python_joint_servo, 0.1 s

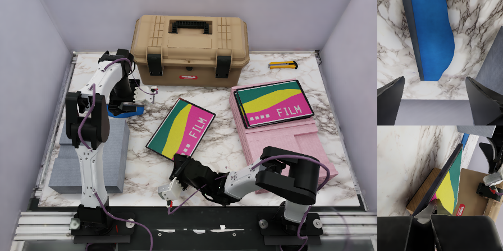R joints 70 105 34 44 15 -83, 214 69 61, 52 72 -45, 27 36 89, 0. L joints -7 129 108 -67 0 85, 442 297 62, 3 2 -100, -100 2 -3, 85. Camera -156 25 960, 49 0 -87, 0 -100 0
right.servo_j([1.220, 1.829, 0.597, 0.761, 0.257, -1.448])
right.gripper.move(0.000)
left.servo_j([-0.118, 2.244, 1.884, -1.177, -0.001, 1.478])
left.gripper.move(0.085)

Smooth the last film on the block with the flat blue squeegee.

left.servo_j([-0.108, 2.252, 1.805, -1.062, 0.016, 1.521])
left.gripper.move(0.086)
